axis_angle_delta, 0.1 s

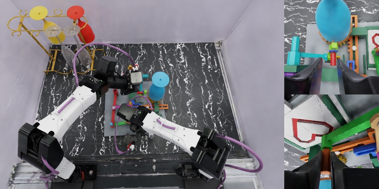R 244 -34 70, 10 -5 -99, 51 86 1, 15. L 371 0 182, 11 -86 -49, -99 -7 -11, 26. Camera 73 -3 839, 37 -2 -93, -2 -100 1

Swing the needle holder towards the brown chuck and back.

right position: -0.1 0.7 0.0; rotation: 0.96 0.29 0.01 0.7; gripper: 0.0
left position: 0.0 0.0 0.0; rotation: 0.39 0.43 -0.81 0.1; gripper: 2.6
